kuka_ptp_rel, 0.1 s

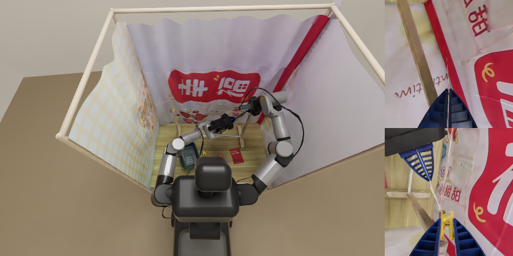R joints -107 -72 70 -54 76 -86 0, 555 -321 489, 41 19 -89, 89 16 44, 16. L joints -96 15 -83 -53 70 9 -98, 563 -263 354, 53 -77 -36, 85 47 24, 1. Camera -108 45 1456, 47 1 -88, -1 -100 -2

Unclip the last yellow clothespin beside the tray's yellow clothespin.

R: PTP_REL {A1 -1.84, A2 -0.08, A3 3.34, A4 0.56, A5 -2.44, A6 0.84, A7 -0.42}
R: GRIP(0.0)
L: GRIP(0.1)
